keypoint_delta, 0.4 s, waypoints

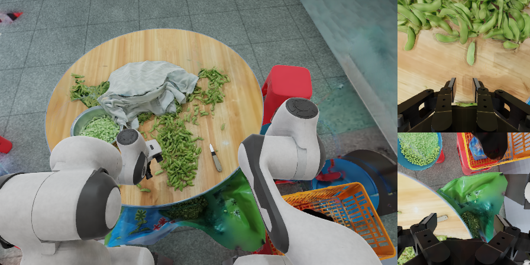R 217 759 311, -1 100 0, -4 0 -100, 85. L -234 1011 387, 0 100 2, 49 2 -87, 26. Camera 1063, -1 87 50, 100 1 0

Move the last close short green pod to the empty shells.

R500500500 L533501511499499496500501496
